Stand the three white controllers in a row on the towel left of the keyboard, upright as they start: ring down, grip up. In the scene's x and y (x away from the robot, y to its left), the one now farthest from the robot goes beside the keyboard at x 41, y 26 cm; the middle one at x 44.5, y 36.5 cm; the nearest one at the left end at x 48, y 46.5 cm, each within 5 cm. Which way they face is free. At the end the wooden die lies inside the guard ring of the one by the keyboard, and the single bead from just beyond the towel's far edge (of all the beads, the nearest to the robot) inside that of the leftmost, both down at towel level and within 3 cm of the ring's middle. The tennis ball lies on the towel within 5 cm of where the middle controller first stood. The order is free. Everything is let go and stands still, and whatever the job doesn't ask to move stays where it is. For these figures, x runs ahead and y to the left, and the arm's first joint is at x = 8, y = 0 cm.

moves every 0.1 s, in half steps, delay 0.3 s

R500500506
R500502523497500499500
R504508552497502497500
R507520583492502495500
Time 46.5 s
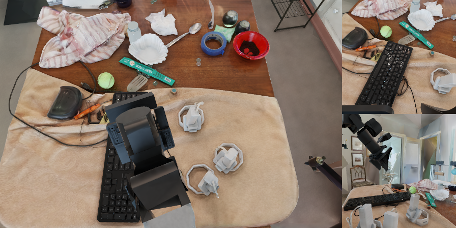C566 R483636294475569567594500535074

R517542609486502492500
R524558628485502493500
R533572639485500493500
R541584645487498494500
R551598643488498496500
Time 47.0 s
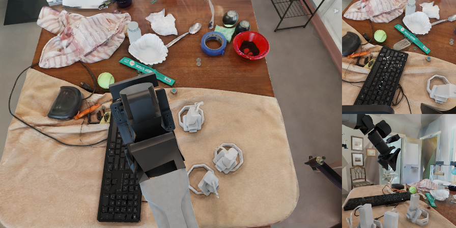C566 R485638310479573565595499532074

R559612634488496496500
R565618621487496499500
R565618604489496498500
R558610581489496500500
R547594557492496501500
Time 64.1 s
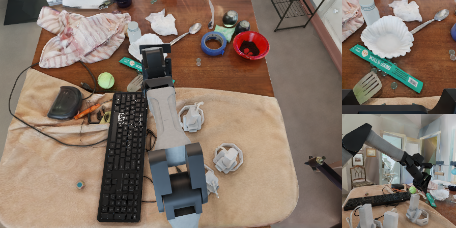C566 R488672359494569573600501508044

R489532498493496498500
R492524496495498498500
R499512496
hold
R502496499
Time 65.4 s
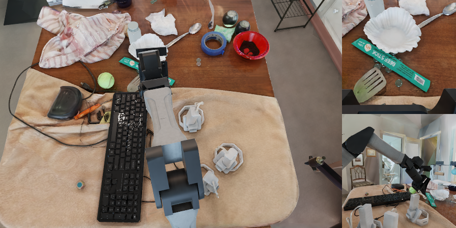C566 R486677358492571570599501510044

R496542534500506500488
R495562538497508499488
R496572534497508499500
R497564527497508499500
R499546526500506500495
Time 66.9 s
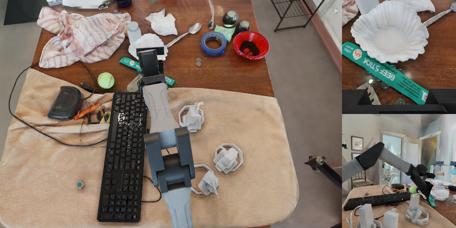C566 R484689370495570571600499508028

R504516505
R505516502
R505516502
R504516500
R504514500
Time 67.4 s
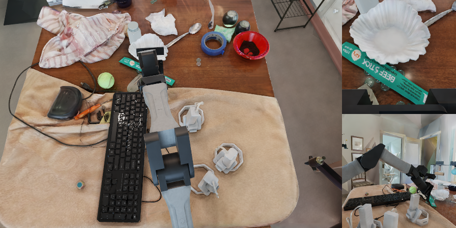C566 R484690370495570571600499508028

R503508501
hold
hold
R501504502
R501506502
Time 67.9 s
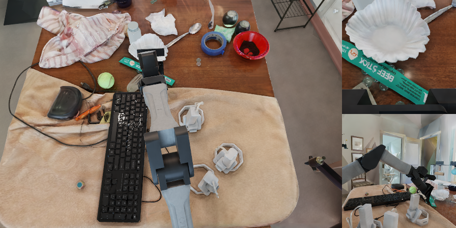C566 R484692370496571570600500506028

R501506502500500500472
R500506500500500500472
R501506497498500501484
R500506496498498501485
R500506496498498501485
R499506496
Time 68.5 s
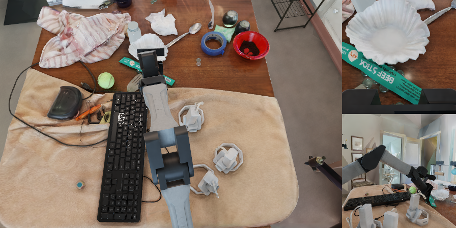C566 R484692371496570571600500506015

R499492492
R500476487
R499450479
R500424472
R500400466
R501376468
R501368474
R500376478505500502490
R498404484
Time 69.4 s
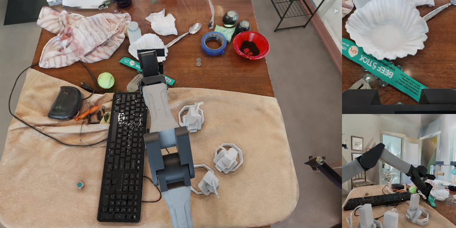C566 R484688368497573568600499506015

R500430487
R498442490
R498440494
R497438497507500502490
R497436499509500501490
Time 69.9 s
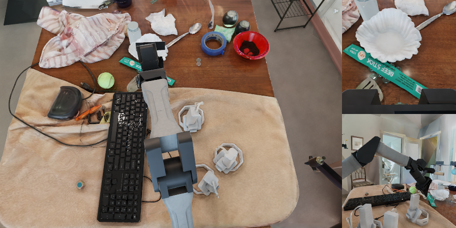C566 R485680366497573568600499505015

R496438501510500503490
R495444504510498503490
R495464504507498502490
R496492501
R497516497
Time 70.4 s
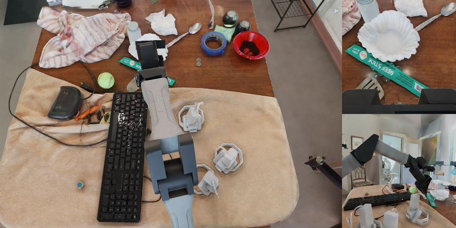C566 R485674365496571570600500505015

R499524496
R499522496
R499522496
R501522497
R501522497
R501522497
R501520497
R501520497
R501520497
R501518497
R501512497
R502504499
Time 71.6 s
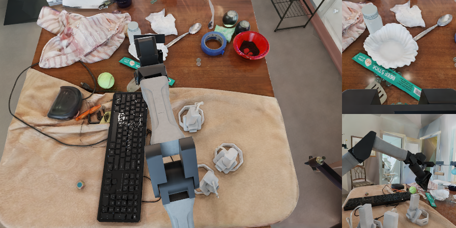C566 R485670366496570572600500506015

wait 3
R487498499
R446498488500492500490
R386498470500480500490
R317498445500468500490
R262500412501458502490
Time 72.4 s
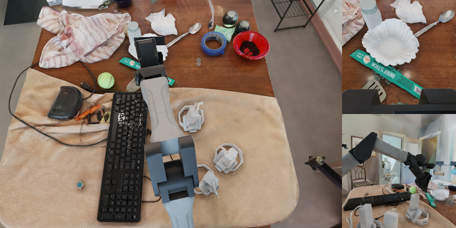C566 R484673365496571570600500507015

R228498378501450502490
R314490409503468503490
R318472397506468504490
R311466372509466507490
R285464324509456507490
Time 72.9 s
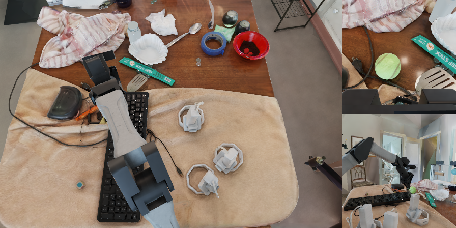C566 R442677348477574564594499535015

R333462357509466507490
R325448329509462512490
R338438319510462515490
R352436305510462515490
R364432290510462515490
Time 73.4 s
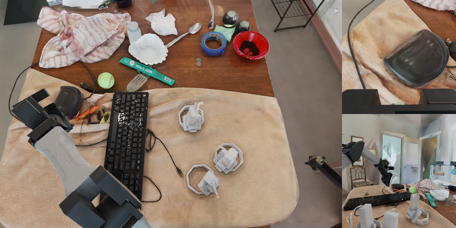C566 R403682314460576551578498563015

R382430299509464518490
R417428345507474519490
R450428418507488519490
R477428489507504519490
R490430525507510519490
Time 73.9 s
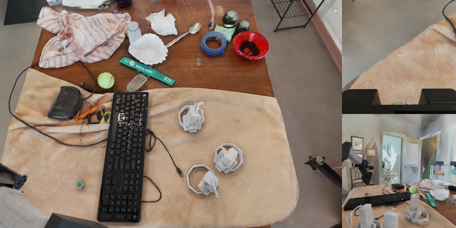C566 R375683263445577533550498587015

R493430528506510517490
R492430524506508517490
R489430521506508517490
R488430519506508517490
R490436519506508515490
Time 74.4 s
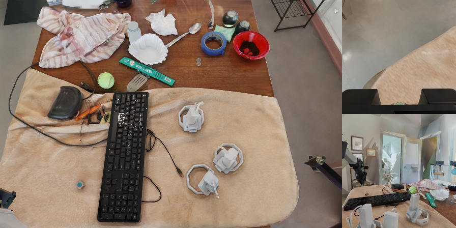C566 R373683260444576532548499588015

R490452514505506513490
R493478509503502507490
R496502501
R501516497
R503518497
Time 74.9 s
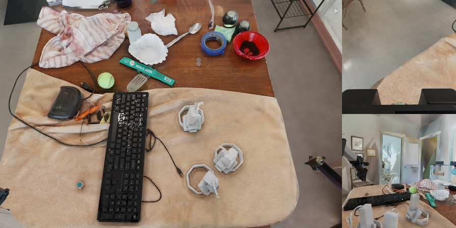C566 R372673263439570537551500586015

R503516497
R503516497
R503516497
R503516497
R503516497
R503516497
R503514497
R503514497
R501514497
R501512497
R501510497
R501506497
hold
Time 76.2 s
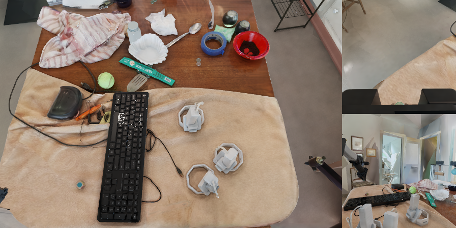C566 R372672263439570537552500586015

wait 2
R496516501
R493530503
R488550507
R483560511
R483554511
R483542511
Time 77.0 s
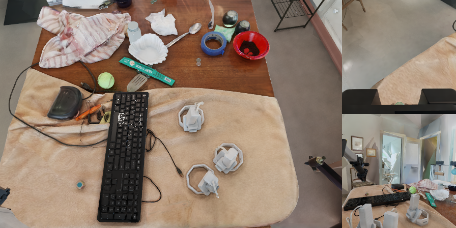C566 R372676263440571536551500586015

R485522510503502507490
R483508511504502509490
R483506513504502509490
R485512512504502509490
R489512511503502507521
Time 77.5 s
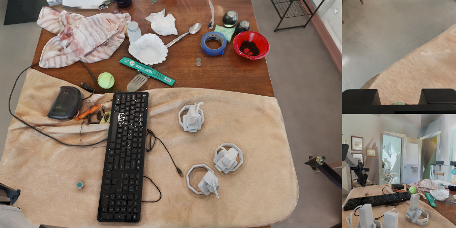C566 R371689263442573535551499586015

R491506510502502506521
R494494507502502506520
R503492514
R512478508
R520464503
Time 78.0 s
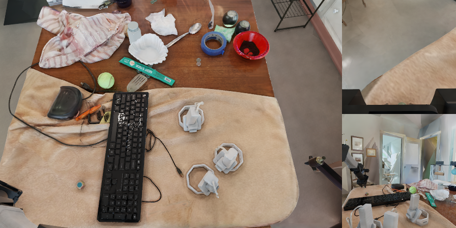C566 R369691262439572534550501587036

R533442496503504501504
R546420487
R549398482503504501516
R542376482503504507513
R530378489504504511514
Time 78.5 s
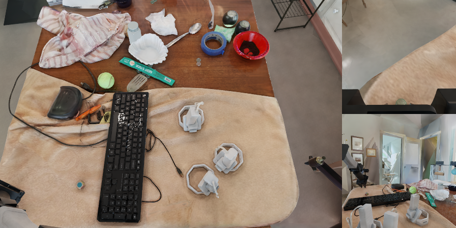C566 R372691261440572534550500587038

R521392488504504511507
R514426491503504507505
R512454491
R508466493
R507466495
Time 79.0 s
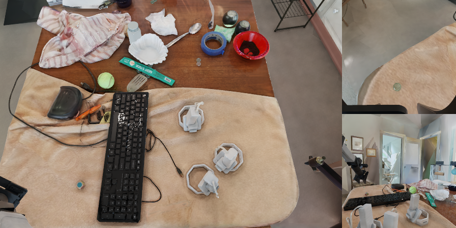C566 R379676259439571535550501587062

R503462497504504505500
R501462497502504506500
R498464501502502506500
R496476501
R497490503
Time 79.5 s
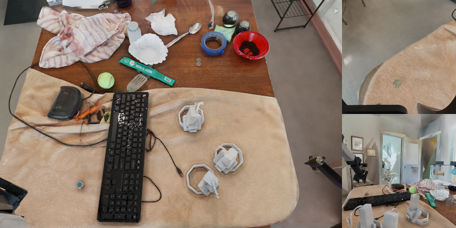C566 R381675258441572535551500586062

hold
hold
R496500501
R494500502
R494500502
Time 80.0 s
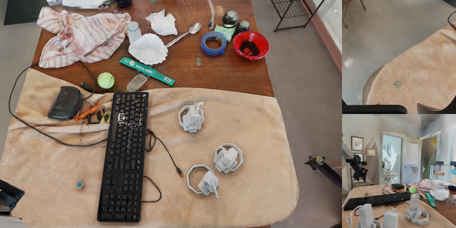C566 R381672258440571536551500586062

R494500502
R498504501
R501506502
R501508502
R500508500
R500508500
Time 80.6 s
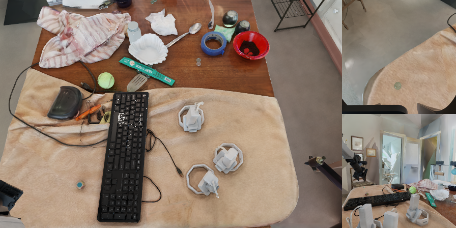C566 R380671258439571536552500586062

R500508500
R500508500
R499508498
R500506500
R500508500
R507504506500502500500
R527492526500510500500
R559476555499522498500
R602458590497536499500
R650426621498552501500
R689398634501564502500
R719384629503572503500
R748394608501578504500
R775418579500582500500
R698456537497560497500
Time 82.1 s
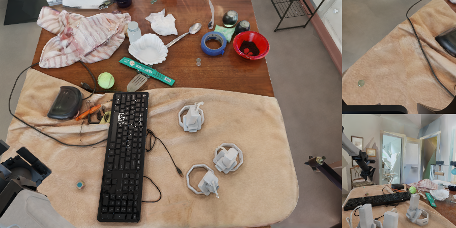C566 R403665278452573549572501569062

R704468515496562495500
R720478495494566496500
R770486469494580496500
R710480475499564496500
R692482454501564497500
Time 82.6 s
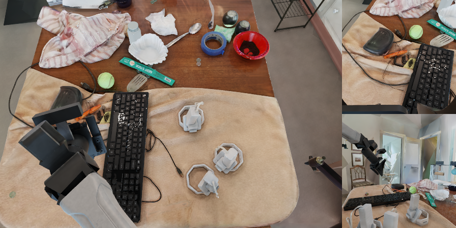C566 R449650293479572566596502527062

R678498433499564498500
R709522407495574498500
R709524392496578495500
R671524387500570496500
R633528393499562496500
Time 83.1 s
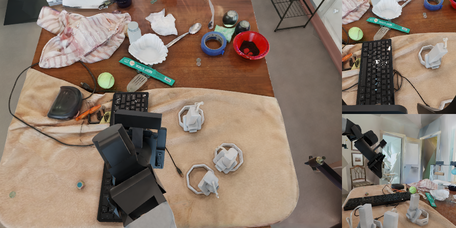C566 R493646287513572569598502480062

R603534404497552497500
R578530422497542497500
R551526442497528497500
R529518464497516497500
R516512479497510497500
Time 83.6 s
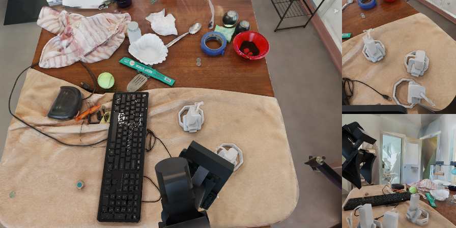C566 R520649269539570560582503443062

R511510485497506499500
R510510486497506499500
R508510486
R506510487
R507508489
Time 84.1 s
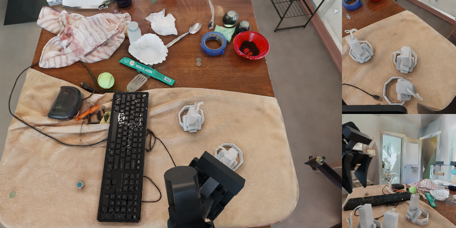C566 R522650266542570557579502439062

R505506492
R505502496
R504500499
hold
hold
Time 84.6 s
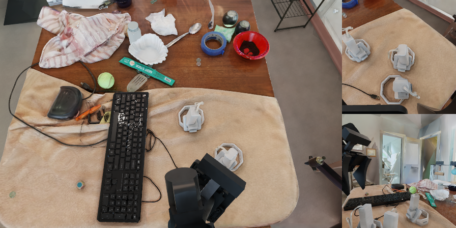C566 R523651265543571556578501438062

hold
R504512505
R509524512
R517546523
R519558540
R514556548504494500500
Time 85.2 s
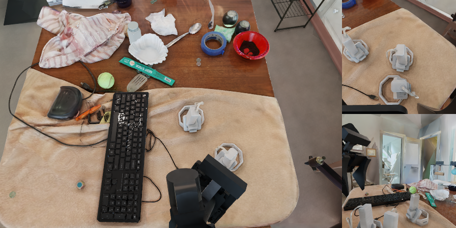C566 R525653264545572553577499436062

R508546555507490502500
R505538560511490502500
R509532559514490503500
R508532555513490501500
R502516546511490502500
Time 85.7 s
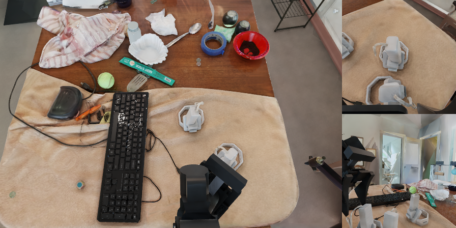C566 R530666266547573549575495434062

R496502536511490502500
R492492531511492502460
R492492524510494503460
R492496518505494502460
R494498513504494500465
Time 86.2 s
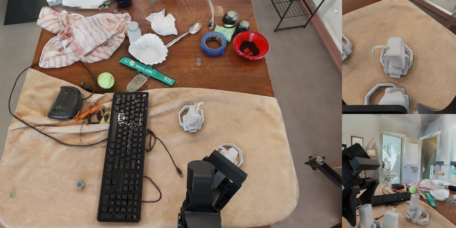C566 R532671271546572552576498435048

R494498513504494500466
R495498510503496501466
R496482508
R498464505
R498434505
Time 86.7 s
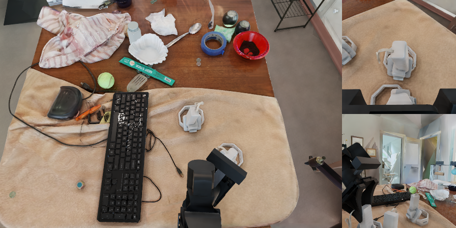C566 R531671272545571554577499436035

R500408504
R501396502
R502400493
R501436485
R501470480494502500490
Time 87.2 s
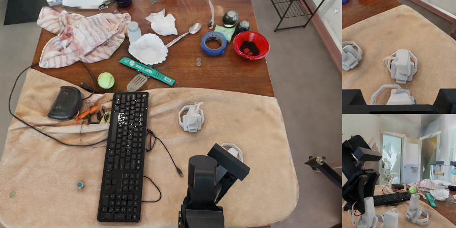C566 R531660275544570556578502437035

R500496478491502499490
R499500481491502499490
R501494487
R503492490
R502490495
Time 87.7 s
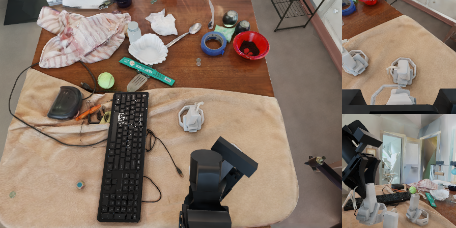C566 R531653275544570556578501437035

R502488499
R503488503
R503492503
R503496501
hold
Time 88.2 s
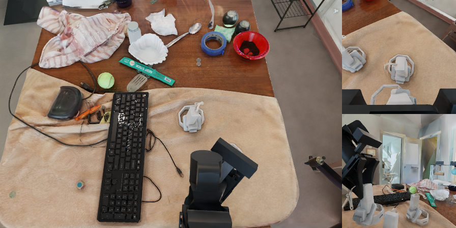C566 R531653273544572554578500437035

hold
hold
hold
R494498507501496502490
R480490520501488502490
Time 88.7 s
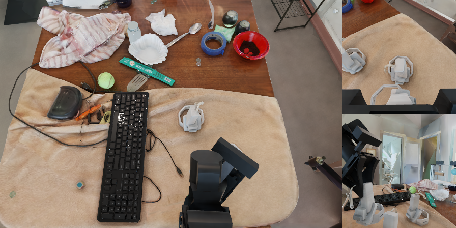C566 R531652273545571554577499437035

R459480543501476502490
R432468568499462503490
R401462588499448503490
R369458600499436503490
R336460604499426503490
R304462603499418503490
R271468594500410504490
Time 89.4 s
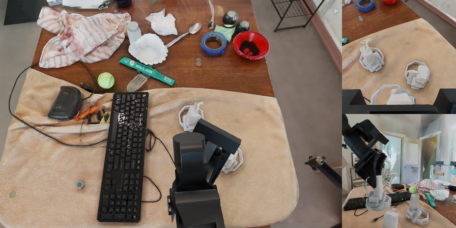C566 R520647284534572561588499452035

R243476577500406504490
R218486550502402506490
R203498517502402506490
R198510481502402506490
R203522447504404505490
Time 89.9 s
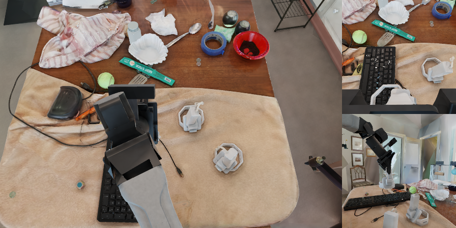C566 R470641304492574567599499513035

R219530417504408505490
R242536394504414505490
R274538382504422505490
R308538382503430507490
R349534392503442507490
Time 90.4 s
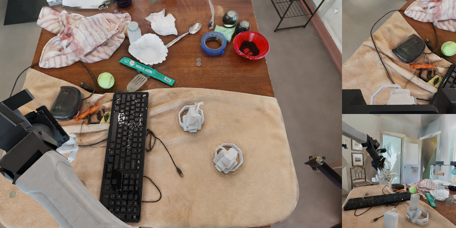C566 R415645294457574552577499564035

R387528414503454507490
R427516446503468507490
R459506481502482506490
R477498502502490506490
R485496510502494506490
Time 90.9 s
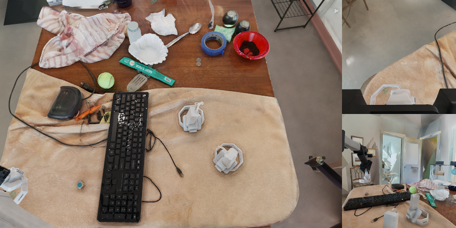C566 R381654267439573529543500590035

R490502508501494504490
R492506507
R492506507
R492506507
R494506507
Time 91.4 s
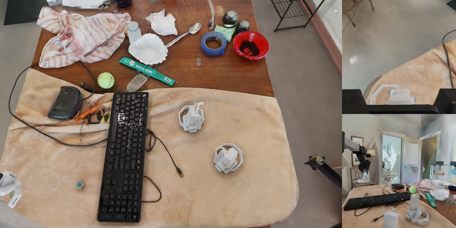C566 R379653267437572529541499591035

R495506504
R498504501
hold
hold
hold
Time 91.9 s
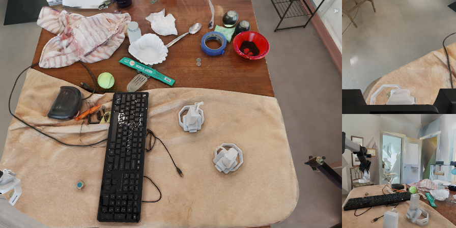C566 R378654268436571528539500592035

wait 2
R496516501
R489530506
R482552509
R479570512
R482572509
R486564509
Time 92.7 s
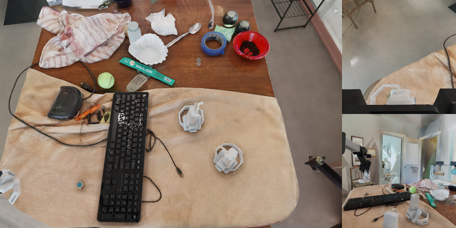C566 R377655268435571528539500592035

R490544508
R490526508
R492520507
R493524505
R497522503
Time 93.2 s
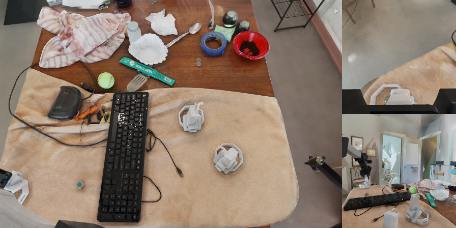C566 R375668269437573527539500592035

R499514503
R501512502500502500526
R503512501500502500526
R506508500499502498525
R512502498499502496505
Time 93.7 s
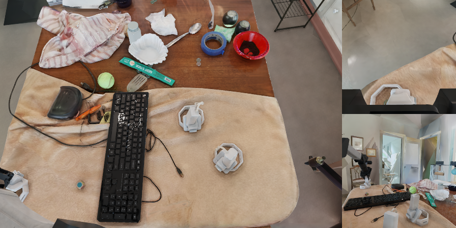C566 R373670270435571528539500592035

R521488492
R532476488
R546456481
R555422477
R557394476
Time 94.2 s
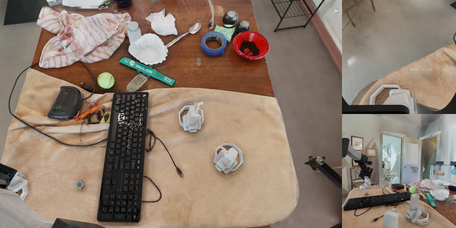C566 R374673269436572528539500592060

R559386474502500506500
R553408476501500504493
R551438477497500499494
R541474483495500493500
R535494485496502489500
